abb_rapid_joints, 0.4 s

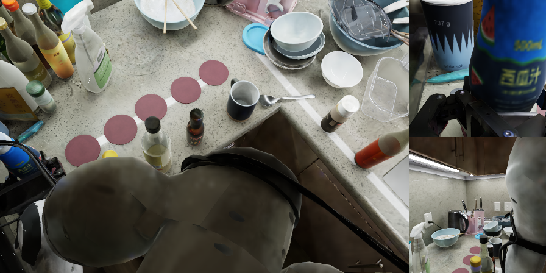R joints 38 31 24 -124 -139 127 -28, 406 558 86, 81 46 -36, 49 -87 -1, 71. Camera 156 201 853, 37 -8 -92, -4 -100 7
MoveAbsJ [38.3,30.9,23.5,-123.6,-139.4,126.8,-27.5], vmax, fine, tool0;
g_MoveTo 71.1;

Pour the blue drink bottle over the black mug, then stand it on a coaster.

MoveAbsJ [38.7,33.9,23.3,-121.7,-140.1,125.8,-28.1], vmax, fine, tool0;
g_MoveTo 31.5;
